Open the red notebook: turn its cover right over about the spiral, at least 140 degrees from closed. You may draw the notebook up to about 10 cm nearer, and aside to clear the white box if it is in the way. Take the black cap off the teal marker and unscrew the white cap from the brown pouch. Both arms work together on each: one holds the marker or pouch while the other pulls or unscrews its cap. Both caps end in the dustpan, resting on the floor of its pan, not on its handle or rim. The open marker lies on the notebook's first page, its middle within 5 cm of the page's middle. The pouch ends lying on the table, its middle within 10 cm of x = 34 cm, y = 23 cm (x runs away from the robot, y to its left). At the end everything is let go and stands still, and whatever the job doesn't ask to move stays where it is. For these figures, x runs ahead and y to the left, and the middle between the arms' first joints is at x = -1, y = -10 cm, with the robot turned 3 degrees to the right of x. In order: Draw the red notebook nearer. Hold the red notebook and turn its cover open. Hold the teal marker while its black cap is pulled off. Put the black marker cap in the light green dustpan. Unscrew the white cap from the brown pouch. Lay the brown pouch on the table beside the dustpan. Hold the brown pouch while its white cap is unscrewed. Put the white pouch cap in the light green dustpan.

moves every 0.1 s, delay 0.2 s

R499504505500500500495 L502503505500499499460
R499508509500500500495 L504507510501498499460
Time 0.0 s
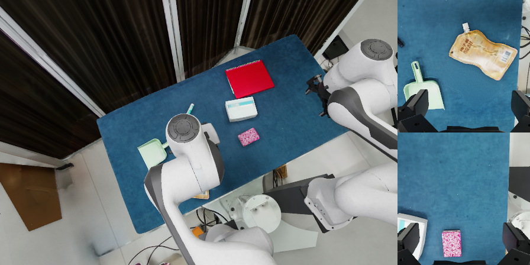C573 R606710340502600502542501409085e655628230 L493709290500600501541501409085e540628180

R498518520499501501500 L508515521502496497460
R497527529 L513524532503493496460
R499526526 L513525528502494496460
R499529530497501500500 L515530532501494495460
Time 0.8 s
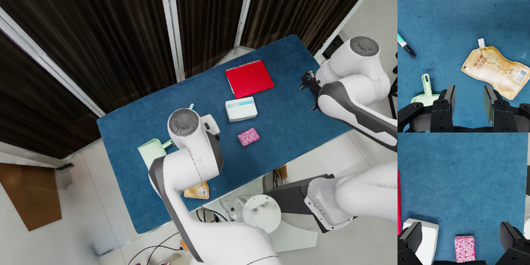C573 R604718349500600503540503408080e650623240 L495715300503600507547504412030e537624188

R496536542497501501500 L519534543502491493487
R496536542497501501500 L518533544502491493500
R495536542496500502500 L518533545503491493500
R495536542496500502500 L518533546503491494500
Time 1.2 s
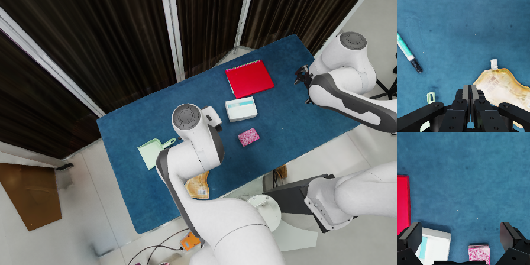C573 R603728361499600503539503408080e644620256 L500725312508599512555505417001e532621200

R495536543497500502500 L518534546502491494500
R495537544497501502500 L519534546502491493499
R494537543497501502500 L518534546502491493499
R494538543497501502500 L518535546503491493499
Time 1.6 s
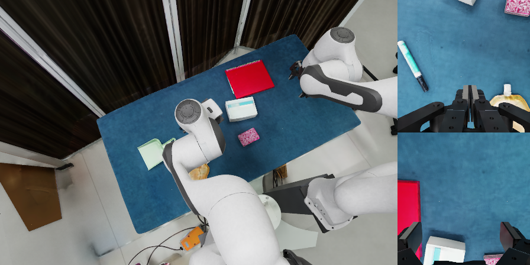C573 R602737371497600501538502408080e638619271 L504733323512598517562506422001e528619212

R494538544497501502500 L518535547503491494499
R495538544498500502500 L518535546503491494499
R495538544498500502500 L518536546502491494499
R495538544498500502500 L518536547502491493499
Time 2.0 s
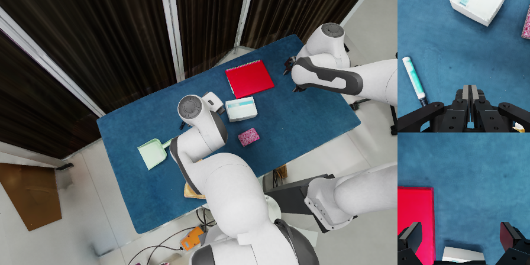C573 R600746382496600500537501407080e633622285 L508741335516596522568505427001e524620225

R495538543498501503500 L517536547503491493499
R495538544498501503500 L517536548503491494499
R495539544498501502500 L517537547503491494499
R495537542498500502500 L516535545503492495499
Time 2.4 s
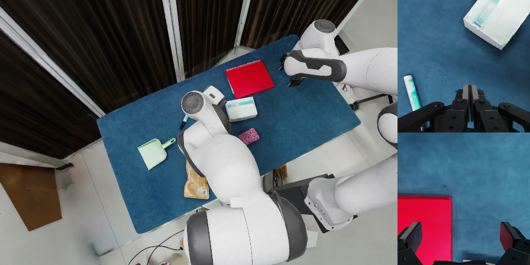C573 R599755393494600499536501407080e628628299 L513749347520594527575503434001e521623239

R494530533 L512529535503494496499
R494526529 L510526531503495496499
R494522525499500502500 L509522527502496497499
R494519522 L508520525502497497499
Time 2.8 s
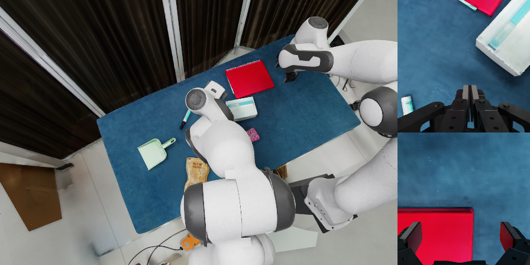C573 R599764403493600498535500406080e625634310 L517757357522592531580502440001e520628250

R495518519499500503500 L507518523502497498499
R495516516498500503500 L506517520502497498499
R496514513 L505515516502498498499
R497513512 L505514514
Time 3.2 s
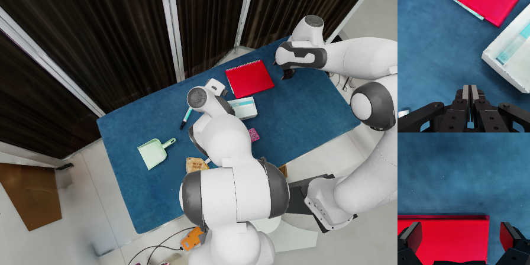C573 R598768408493600498534501406080e623638314 L518760362523592533582500443001e519631256

R496512510 L505513513502499499499
R496512509 L504512514
R496512509 L504513513502498499499
R497510507 L503512511
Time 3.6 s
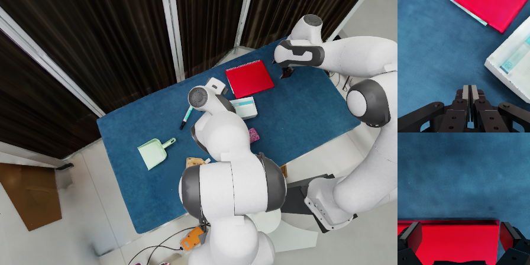C573 R597770412492600498534501406080e623641318 L519763365523591535583500444001e518633259

R497508504 L502510509
R498507502 L501509506
R497505501498499502500 L501507505
R498505500498499502500 L501507505
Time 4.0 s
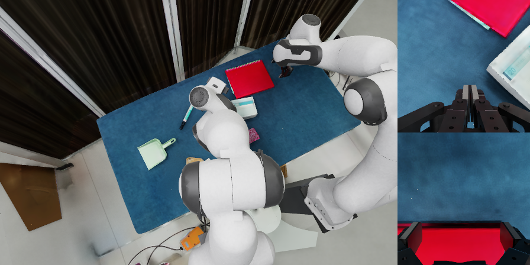C573 R597772414492600498534501406080e622643319 L520764367523590536584500446001e518634261

R498505500 L501507505
R499505500 L501506504
R499504500 L500505503
L500503502
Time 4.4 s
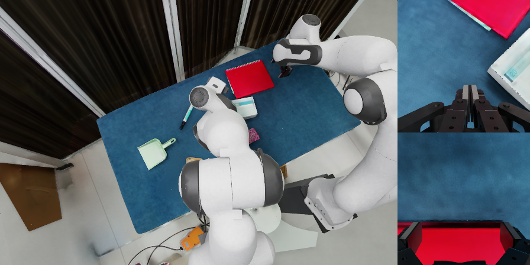C573 R597773414491600498534501406080e622644320 L520765368523590537584500446001e518635262

hold
hold
R500498499 L500498499
R500498499 L500498499
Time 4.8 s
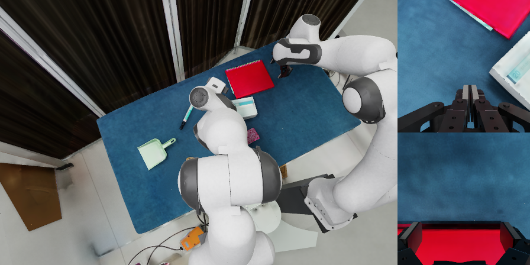C573 R596774414490599496535500406080e623645321 L520766369524590537584500446001e517636263

R501499499 L500498498
R501499499 L500499498
R501499499 L500499498
R501499499 L500499498
R501499499 L500499498
R501499499 L500499498
R501504499 L500499498
R501510499 L500499498
R502520499 L500499498
R502530499 L500499498
R501533500 L500499498
R499533503 L500499498
R497526504 L500499498
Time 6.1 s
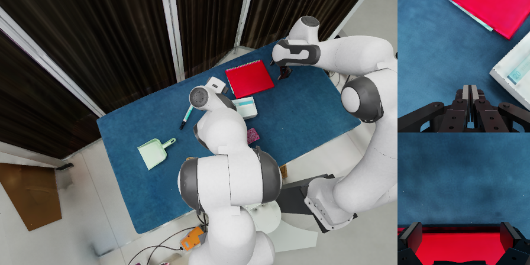C573 R597777413490599495534498406080e622646322 L520766369524590537584500446001e517636263

R496519506 L500499498
R496511507 L500499499
R496506508
R497504508
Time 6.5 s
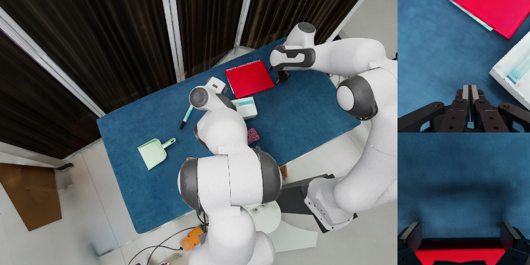C573 R597784412491599494534497406080e621649325 L520766369524590537584500446001e517636263

R497503508
R496504507
R495504505
R492504502
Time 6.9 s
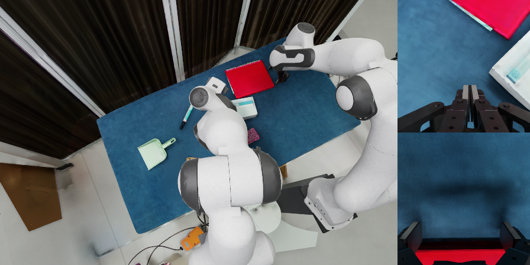C573 R596784412491599495534498406080e621650325 L520766369523590537584500446001e517636263

R489503500
R483503498
R479502497
R474502497
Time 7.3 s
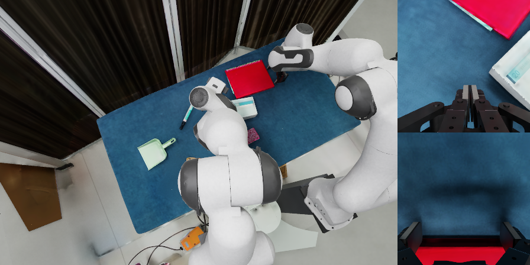C573 R594785413490599496535499406080e621650325 L520766368523590537584500446001e517636263

R469503496
R467503496501503499500
R466503497500503499500
R467503497500503499500
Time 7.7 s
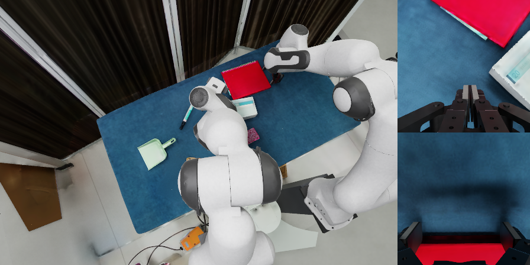C573 R588785411489599496536500407080e619650325 L520766368523590537584500446001e517636263

R468503498500503499500
R472503498500503498500
R475503497500503498500
R481503498
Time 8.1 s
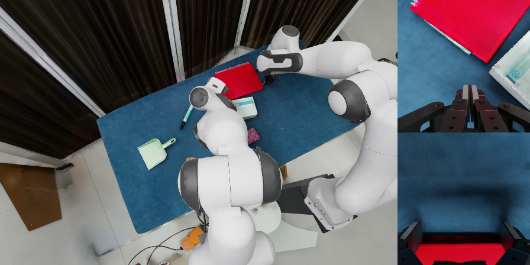C573 R579785410489599496536500407080e615651324 L520766368523590537584500446001e517636263

R486503498
R494501501
R499500502
R503496506
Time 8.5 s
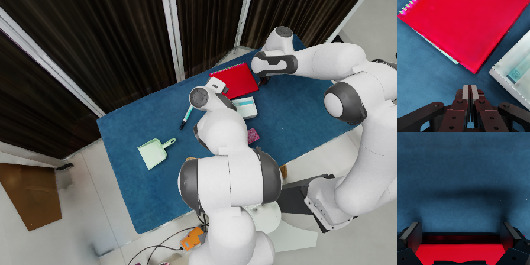C573 R573785409489599496535500406080e613652324 L520766368523590537584500446001e517636263

R505493510
R506489518499502499460
R506487524498502500460
R502488530498501500460
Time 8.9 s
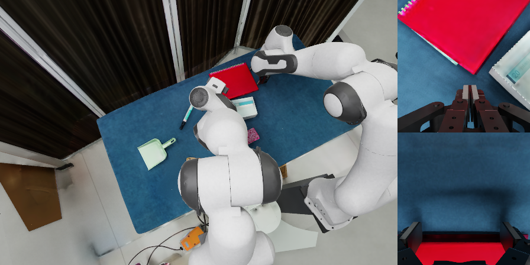C573 R573784411488599497535501406078e613652324 L520766368523590537584500446001e517636263

R498491531498501501460
R494495529497500501463
R494500519497499501473
R493501516497499501482
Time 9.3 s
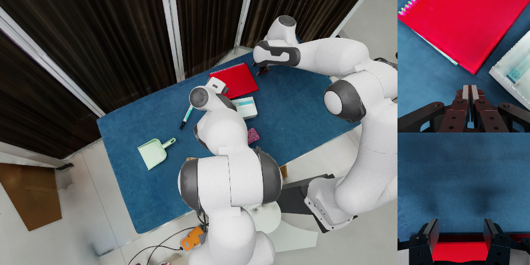C573 R573779419487599497533502406043e614654326 L520766368523590537584500446001e517636263

R493501514498499501492
R494500513
R494499512
R495499511498500501500
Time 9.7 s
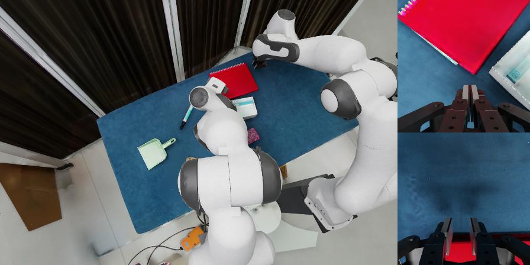C573 R572778425485599496533501406020e614658329 L520766368523590537584500446001e517636263

R496499508
R497499507
R497499507
R496499507497499501500
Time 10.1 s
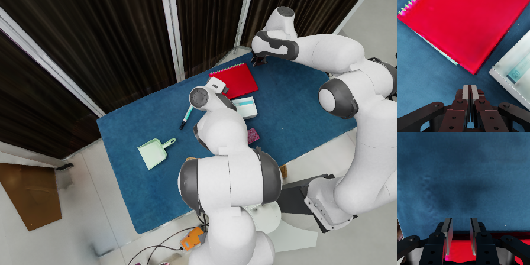C573 R571778428484599496533502406020e614660330 L520766368523590537584500446001e517636263

R497500505
R498501503
R499501501
R499501499
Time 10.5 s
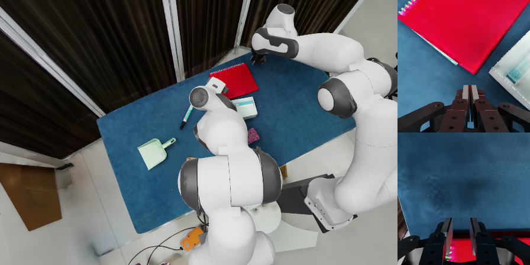C573 R570777430484599495533501406020e615662331 L520766368523590537584500446001e517636263

R498501499
R498500499
hold
hold
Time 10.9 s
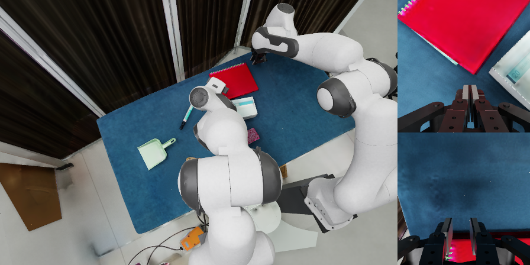C573 R570777430483598494534500406020e615663332 L520766368523590537584500446001e517636263

hold
hold
hold
R500502500 L500503500497501502499
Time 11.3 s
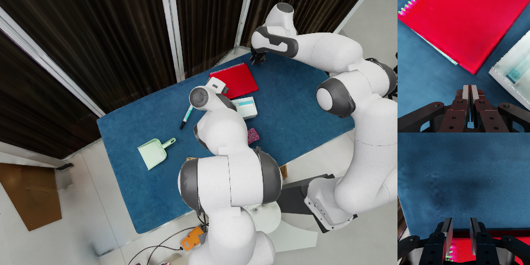C573 R570777430483598493534499406020e615663332 L520766368524590537584500446001e517636263

R500503500501499499500 L501505500494502504499
R499506500 L501510500489503508499
R498507501 L503514501486504511499
R498508501 L503517503483505513499
R497509501 L504520505483505514499
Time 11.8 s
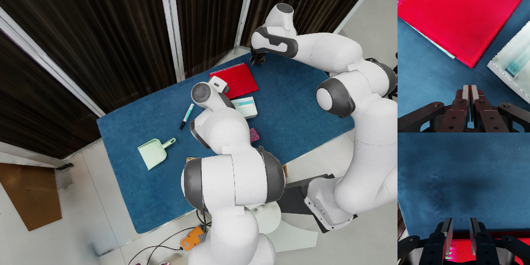C573 R570778430483598493534499406020e614664332 L520767367521593531583500444001e519636263

R497509502 L502522507482505514499
R497509502 L501523508482505515499
R496508503 L501524510485505513499
R496507503 L501524512487504511499
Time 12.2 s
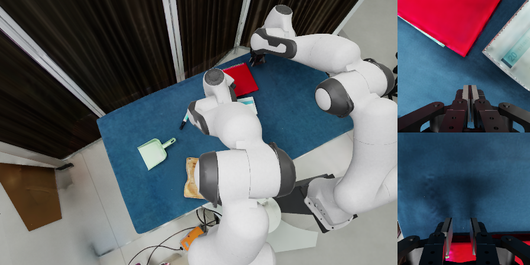C573 R569780429484598492535498406020e614665333 L522772365508599509579500438001e527639268

R495505503 L502523513492503507499
R495503503 L502521514495502504499
R495502503503499499500 L501518513498501502499
R496501504503500499500 L500513510
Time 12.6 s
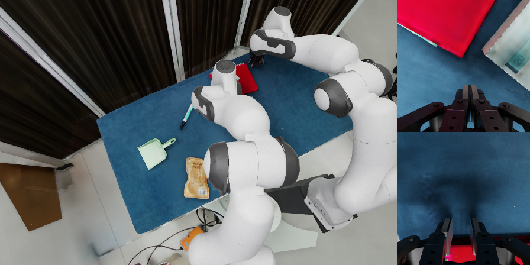C573 R569782428484598491535497406020e614666333 L523777367498600497576499435001e531645273

R496502504503500499500 L501509510
R496502503503500499500 L503507510
R495502503503500499500 L504507511
R495502503503500499500 L505506511
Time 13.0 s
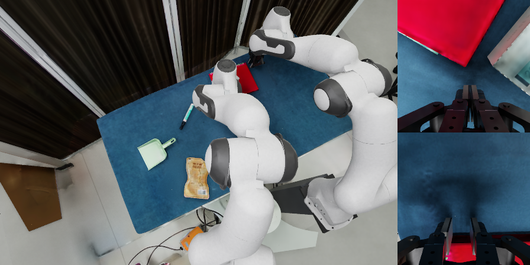C573 R568782428483598491535498406020e614666333 L523781368497600495576499435001e532648276

R495502503503500499500 L505506510
R496502503503500499500 L505505508
R497502503503500499500 L504504507
R498502503 L503503505
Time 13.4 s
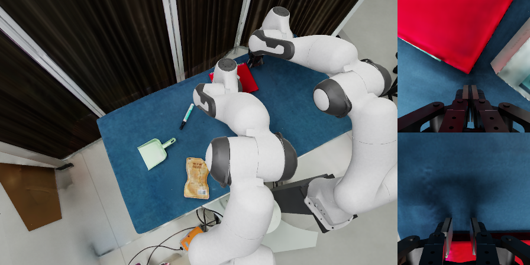C573 R567782428483598491536498407020e613666333 L523781370497600496576500435001e532649277

R500501502 L503503505
R502501501 L502503504
R503500500 L502503504
R503500500 L502503504
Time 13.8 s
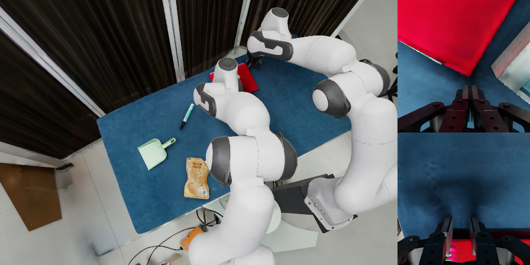C573 R566783429483598493536500407020e613667333 L524782371497600496576500435001e533650278

R503500499 L502502503
R502500499 L501501502
R501500498 L501500500
hold
